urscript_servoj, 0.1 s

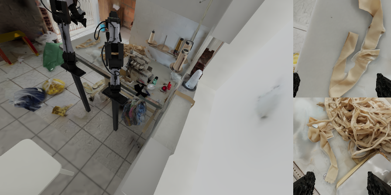R joints 40 77 84 -60 0 -11, 260 -5 267, 46 39 -80, 75 -65 11, 60. L joints 37 111 108 -68 8 19, 361 482 180, 33 8 -94, 30 -95 3, 85. Camera -456 -611 798, 60 16 -78, 50 -84 20
servoj([0.7047, 1.3502, 1.4709, -1.0458, -0.0012, -0.1921]) # right
rq_move(93) # right
servoj([0.6543, 1.9391, 1.8894, -1.1940, 0.1462, 0.3233]) # left
rq_move(24) # left

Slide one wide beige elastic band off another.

servoj([0.7373, 1.4296, 1.4173, -0.9461, -0.0523, -0.3125]) # right
servoj([0.5983, 1.9556, 1.8147, -1.1525, 0.1190, 0.3910]) # left
rq_move(37) # left
